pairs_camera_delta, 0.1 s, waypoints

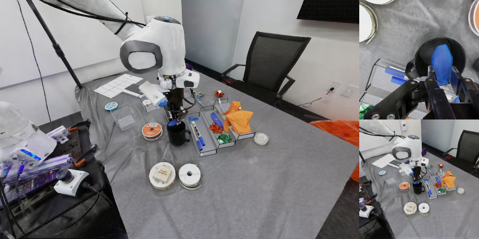R -13 1 585, 5 74 68, -54 -55 64, 25. Camera 536, -6 -74 -67

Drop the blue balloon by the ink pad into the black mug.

position x=+3 y=+0 z=+2 rotation rx=-0.2 ry=-0.1 rz=-0.8 grip=-25
